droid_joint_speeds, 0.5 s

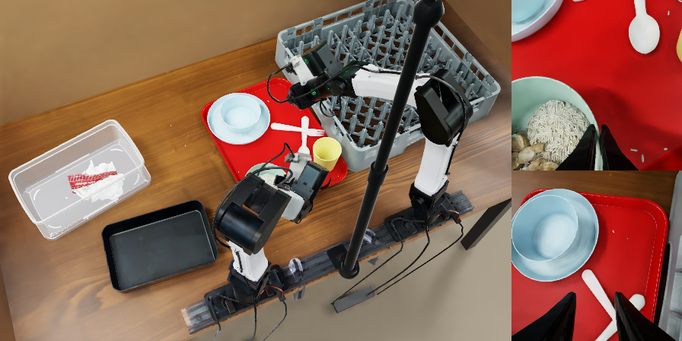R joints 21 98 69 -22 -3 9, 417 -74 146, 55 29 -78, 28 -95 -15, 28. L joints -57 86 26 7 -30 -14, 231 31 48, 70 -19 -69, -46 -86 -22, 6. Camera -374 388 1282, 47 -20 -86, -41 -91 0

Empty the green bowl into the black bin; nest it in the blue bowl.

[0.00, -0.01, -0.01, 0.02, -0.01, -0.01, 0.71, 0.02, -0.43, 0.32, -0.65, 0.01, 0.01, 1.00]
